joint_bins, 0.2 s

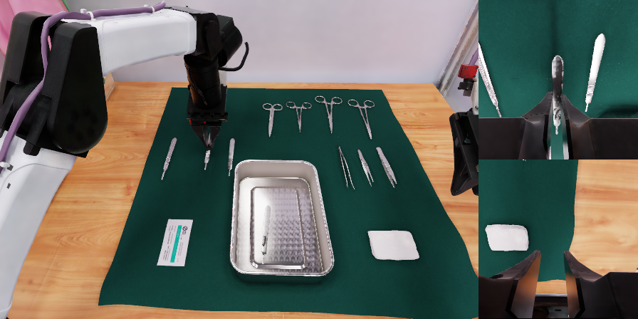R joints -11 75 55 -49 -5 -11, 254 -350 119, 36 1 -93, 2 -100 -1, 28. L joints -29 142 128 -64 -7 -26, 440 71 47, 23 1 -97, -2 -100 -1, 10. Camera -69 -10 494, 71 2 -70, 2 -100 -1

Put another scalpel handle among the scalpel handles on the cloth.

128 128 128 128 128 128 84 128 128 124 132 128 128 0
